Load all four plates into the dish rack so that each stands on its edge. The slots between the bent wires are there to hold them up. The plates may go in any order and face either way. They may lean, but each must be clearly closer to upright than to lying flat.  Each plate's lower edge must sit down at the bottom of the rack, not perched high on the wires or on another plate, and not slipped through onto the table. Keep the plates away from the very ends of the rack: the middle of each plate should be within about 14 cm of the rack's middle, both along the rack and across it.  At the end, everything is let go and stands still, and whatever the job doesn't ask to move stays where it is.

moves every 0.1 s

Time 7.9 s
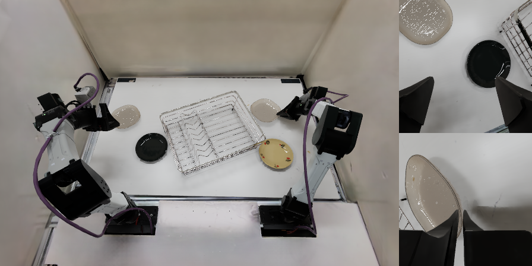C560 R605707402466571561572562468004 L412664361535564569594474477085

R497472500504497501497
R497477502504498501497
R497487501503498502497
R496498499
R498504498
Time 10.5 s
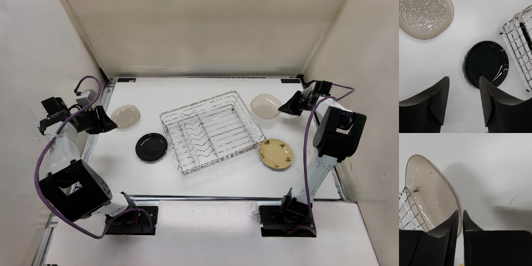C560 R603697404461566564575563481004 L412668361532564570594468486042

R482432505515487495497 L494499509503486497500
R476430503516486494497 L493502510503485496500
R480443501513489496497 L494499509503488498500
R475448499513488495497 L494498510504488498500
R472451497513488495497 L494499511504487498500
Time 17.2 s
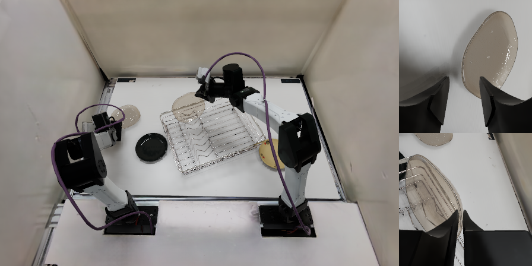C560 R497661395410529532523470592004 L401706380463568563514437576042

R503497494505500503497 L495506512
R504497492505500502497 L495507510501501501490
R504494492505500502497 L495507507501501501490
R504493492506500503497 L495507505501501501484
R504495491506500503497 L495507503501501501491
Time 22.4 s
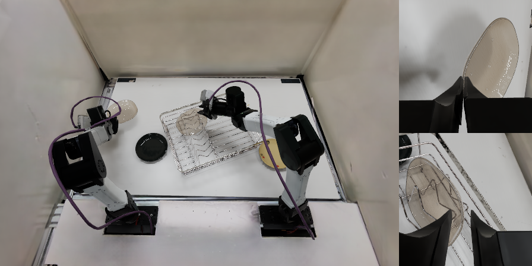C560 R500679387409526534524465591024 L398699384464566565517436575003

L521471497502511510498
R504499499 L531462496503514512498
R508498498 L538459496504515513498
R510497497 L533469494502512512498
R515497493 L532475492501511512498
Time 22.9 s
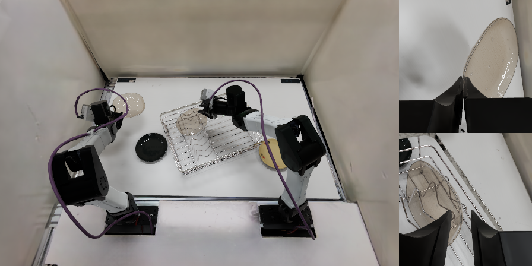C560 R501676387409525534524464590024 L409686385468558575536434566003

R522501491498500500500 L531478490500511513498
R524505491497500500500 L528480490499510512498
R529506490493504503500 L530475491501511513498
R531507486489508506500 L530472492501511513498
R527507486489508507500 L526475493501509512498
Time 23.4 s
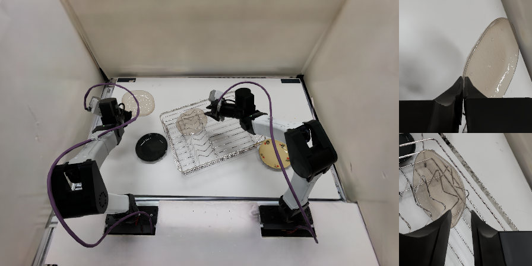C560 R509676382410526536528470591024 L422678383473553580554439558003

R531502486489510509518 L527474493502510512498
R535498487489512510518 L526471495503510513498
R537500486489513510513 L524470496503509512498
R540498485489514510500 L525467497504510512498
R540498485489514510500 L524464499505509512498
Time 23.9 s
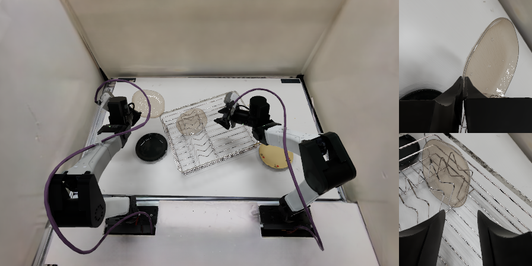C560 R522675375413522545542484589042 L433673381479550584569447549003

R540501485488513510500 L523463500506509512498
R542502485488514510500 L524462500507510512498
R542503483487514510500 L524462499507511512498
R539505482487513509500 L522464499506510512498
R539504482486513510500 L524464499507510512498
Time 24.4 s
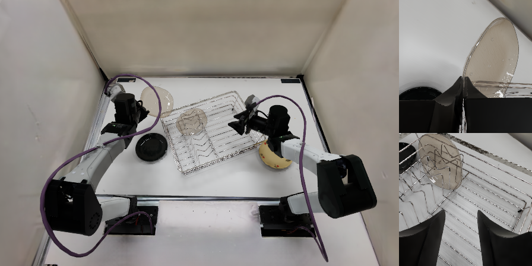C560 R537672368420518557558498581042 L443665381486545588582455536003

R540507480484513510500 L525465499507511513498
R536513480483511509500 L522468498506510511498
R536517478481511510500 L522468498507511512498
R536518476480511511500 L522467498507511512498
R532521478481510510500 L520469498507510511498
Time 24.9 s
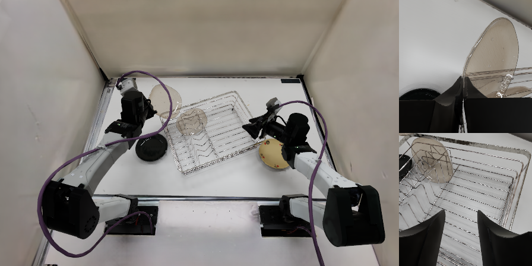C560 R553669362429517569571514570042 L452660380495541591592466521003

R533521477480510511500 L523468498508511511498
R532521475480510512500 L523469498508511511498
R528523478480509511500 L520471498508510510498
R529524476480509512500 L521471498508511510498
R529525475479509513500 L522471499508512511498
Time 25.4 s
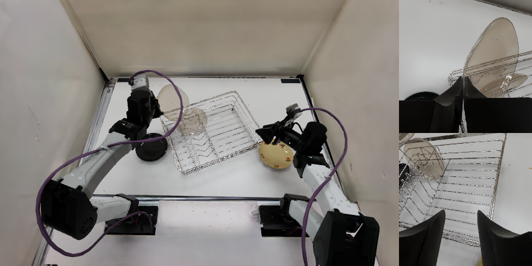C560 R566669356439518577578529555042 L460657379503539592597478506003

R526527477480508512500 L520471499508511509498
R526528475480509513500 L523472499509512509498
R526529473479508514500 L523476499508513510498
R523529475481508513500 L522477500508512509498
R524530474480508514500 L524477500508513509498
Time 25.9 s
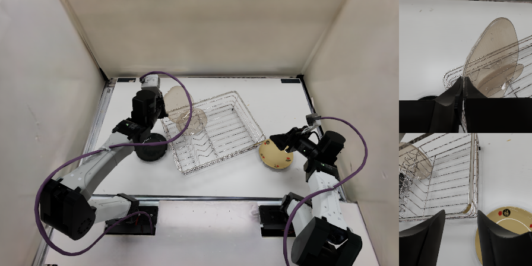C560 R579673349450525583582545536042 L466655378511537592599491492003

R522530472481507515500 L525477501509514509498
R520528475483506513500 L523478502508513507498
R522527474484507514500 L524480502508514508498
R521526474485506514500 L525481503508515509498
R518520478488505513500 L524482503508514508498
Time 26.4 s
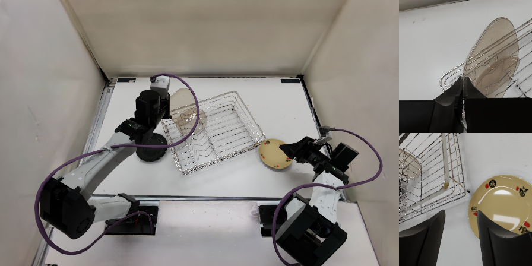C560 R591681341461534585579559513042 L472654377520536591597503478003

R520520478488507513500 L525482502508515508498
R519520477488507513500 L525482502508516509498
R515515481491505512500 L522482502508514507498
R517516482490507513500 L522482502508515508498
R512516483491506513500 L521484501508516508498
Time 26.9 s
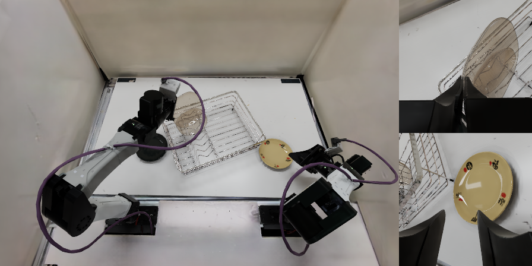C560 R601689334467543584572569493042 L477654376529537588592516463003

R512514485492507511500 L520484502508515507498
R512514487492508511500 L519485501507515507498
R510514489492507510500 L518484502507514506498
R510514490491507510500 L517484502507513505498
R509513492492507509500 L516484501507512504498
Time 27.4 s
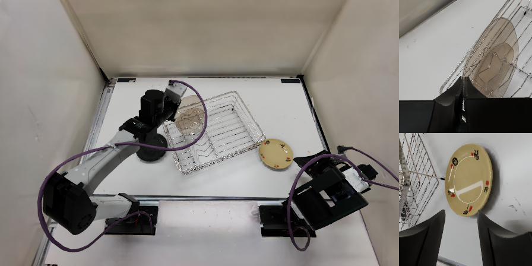C560 R606693330472548583565574480042 L480655376537538585584526452003

R506509494494505508500 L513485501506509503498
R504509495493506508500 L512485501506509503498
R504509496493507510500 L512486502505509503498
R505510496492509511500 L512487502505510504498
R505510496492509511500 L511487502505509504498
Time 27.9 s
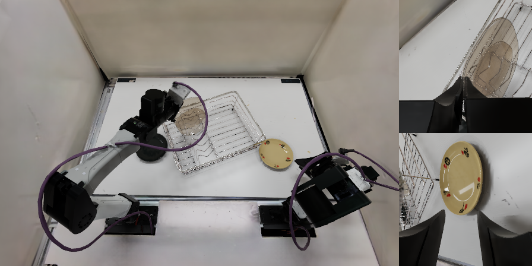C560 R608695329475552582560574471042 L482655376542538582577532445003

R504511498492509511500 L510488501505510504498
R503511499491509511500 L509489500504510505498
R501510499493508509500 L508489500504508503498
R499509499495506508500 L507489501503506502498
R497508498497503507500 L505489501502504500498
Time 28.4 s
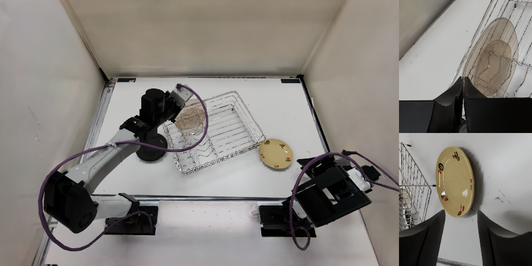C560 R610696329479556580554575462042 L484655375546539580571537440003

R495507498498502507500 L505489501502503499498
R494507498498501506500 L505489502502502499498
R494507498498501506500 L505489502502502499498
R495507498498501506500 L504490502502502499498
R495506498498500505500 L503494501
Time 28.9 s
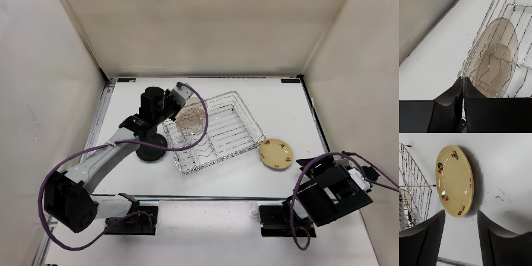C560 R609697329478557579551576460042 L484652376548538579570538439003

R497503499499500503500 L502498500
hold
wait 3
R498503501 L500501499
R496506502 L501502498501500499498
R494511505 L502505496502500498498
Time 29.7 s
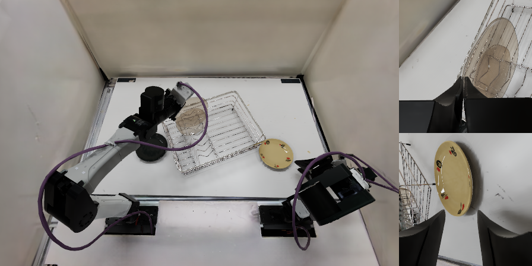C560 R608699328477557579549577459042 L485652376549537579570538439003

R495514509 L503507495502500498498
R497514512 L502511494503500497498
R501513515501501497500 L501514492502500498498
R503512517501502497500 L502514492502500498498
R504511518501502497500 L502510492503500497498
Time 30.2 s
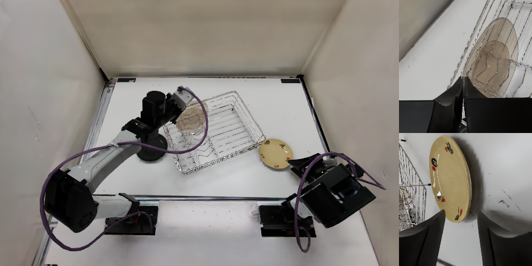C560 R603705332474557578548578459042 L485657375549538578569538438003

R505509518501502497500 L502507492504499497498
R506508518501502497500 L501508492503499497498
R508508516502502496491 L502508491503499497498
R509509513502503496491 L501508492503498497498
R509509511502502496484 L500510491502498498498
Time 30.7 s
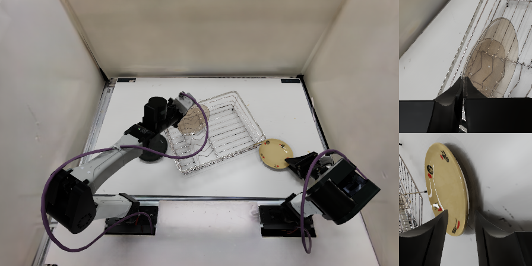C560 R603709336475557578548578459032 L487661373551537578568538438003

R509508510502502496490 L500510491502498498498
R508507508501501496485 L499512491502497497498
R507506506501501496491 L499515491502497497498
R506505504500501496479 L499517491502497497498
R505503504500500497484 L500517492502497497498
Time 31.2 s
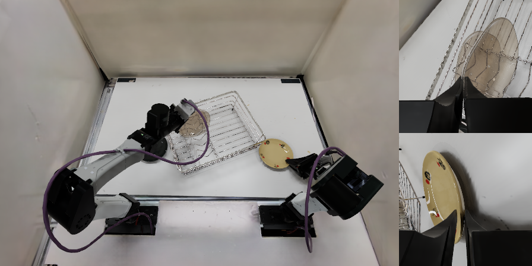C560 R604711338476557579548578459006 L487667371551537578568539437003

R505502503500500497492 L500517492502497497498
R504500503501500497500 L500517492502497496498
R505498503501500497500 L500519493502497497498
R505496503501500497500 L500520493501497497498
R507487502 L500518494501497497498
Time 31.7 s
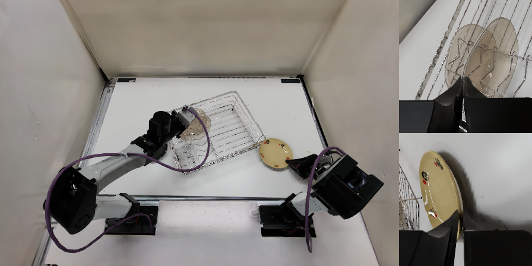C560 R604711338476557579547577458004 L488673369551535578568539438003

R508481502 L499517495500497497498
R509479502501500497497 L498515496500497497498
R510477504502499497497 L498512496500497498498
R509480502502499497497 L498511496500497498498
R508482501 L498511495499497498498
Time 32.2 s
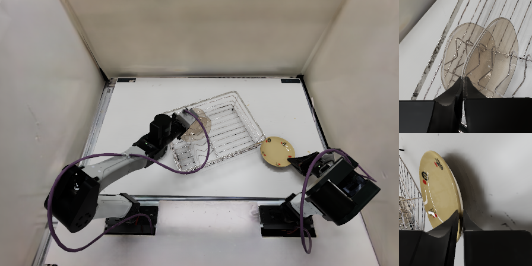C560 R604707338476558578548577458004 L489674369552534579568539438003

R508482501 L498512495499497498498
R508481502502499498497 L497513495498497499498
R508481502502499498497 L497513495498497499498
R508480502503499497497 L497513495498497499498
R507483502503499497497 L497512495498497499498
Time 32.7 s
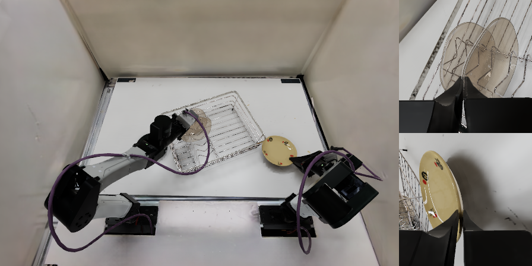C560 R605703337476559577547577457004 L489675368551533579569539439003

R507485503503499497497 L497511495498498499498
R507488503503499497497 L498505498
R507489504503499497497
R507489504503499497497
R507489504504499497497
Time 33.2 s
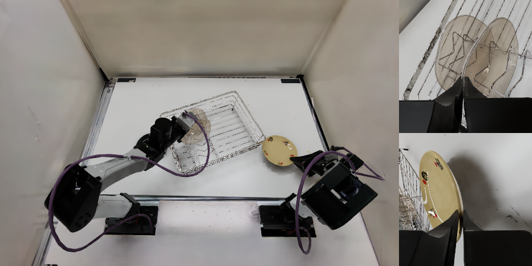C560 R605702337476559577547576456004 L488677367550534580570538440003

R507490504504499497497
R504493502503500498497
R500495502
R498497501
R498498501
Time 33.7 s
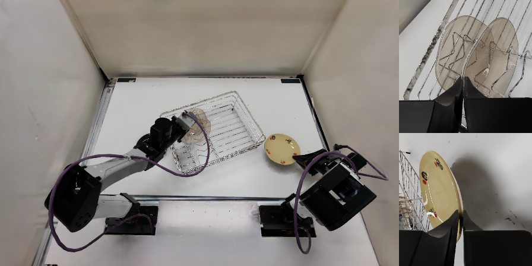C560 R608700338479558579550576458004 L488677367550534580571538440003

R498499501
hold
hold
hold
hold
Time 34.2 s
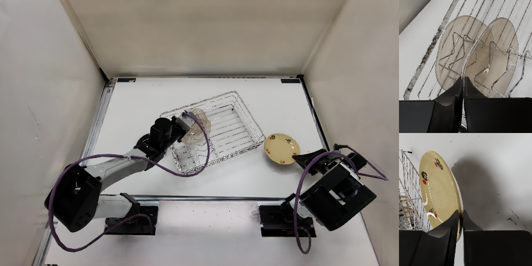C560 R607700338478557579550576459004 L488677367550534580571538440003

R500494497501498500497 L499501500500500501522
R501486494503495498497 L499501500500500501522
R503480486506491496497 L499500500500500501518
R503476478509487493497
R493474473511482492497 L497499496
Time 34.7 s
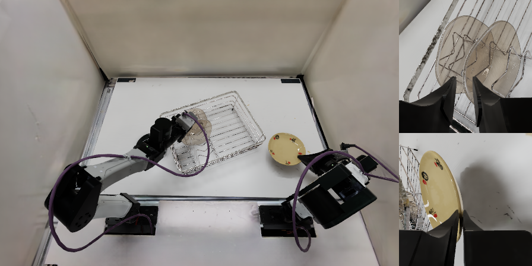C560 R611694335477553581556576466004 L488677367550534580571538440023

R481474471512478492497 L495498492
R465472475513475493497 L491495485
R456470480514475493497 L487492479
R449469487514476494497 L486493480495499498500
R447467493514478494497 L487497482490498497500
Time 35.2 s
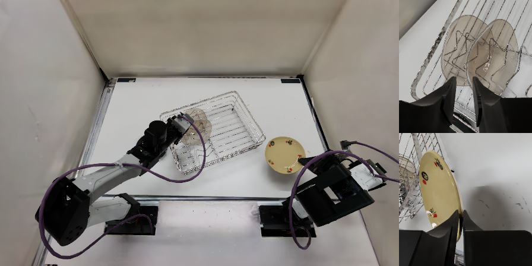C560 R603684328462545581571570494004 L485673363551531580571537441023

R455471497512483496497 L489505487488498497500
R456472502511484497497 L488508489484497496500
R458474504509486498497 L488504492484497493500
R458475506509486499497 L489498493485498491500
R458475509508488499497 L490492495486498490505
